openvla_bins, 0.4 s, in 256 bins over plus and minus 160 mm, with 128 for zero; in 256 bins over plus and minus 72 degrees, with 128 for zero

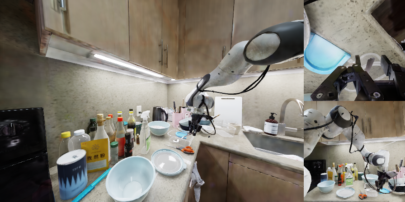R 337 268 707, -20 98 5, 15 8 -99, 43. Camera 391, 0 -100 -7

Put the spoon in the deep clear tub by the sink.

128 126 127 127 129 128 1
